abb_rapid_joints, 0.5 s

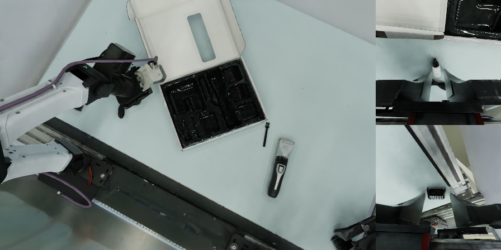R joints -50 92 51 -41 -1 -16, 163 -504 18, 11 -9 -99, -55 -83 1, 71. L joints -8 83 41 -28 12 27, 260 249 24, 31 -26 -91, -61 -79 2, 31. Camera 148 3 757, 14 8 -99, 46 -89 0
T_ROB_R: MoveAbsJ [-49.9,92.0,51.3,-41.0,-1.3,-15.7], vmax, fine, tool0;
T_ROB_R: g_MoveTo 71.2;
T_ROB_L: MoveAbsJ [-8.2,83.0,41.5,-28.0,12.0,26.8], vmax, fine, tool0;
T_ROB_L: g_MoveTo 31.3;

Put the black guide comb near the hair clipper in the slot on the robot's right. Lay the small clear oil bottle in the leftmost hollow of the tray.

T_ROB_R: MoveAbsJ [-49.8,92.1,51.2,-40.8,-2.0,-15.5], vmax, fine, tool0;
T_ROB_R: g_MoveTo 33.8;
T_ROB_L: MoveAbsJ [-8.0,82.7,40.6,-25.6,11.5,25.7], vmax, fine, tool0;
T_ROB_L: g_MoveTo 28.7;
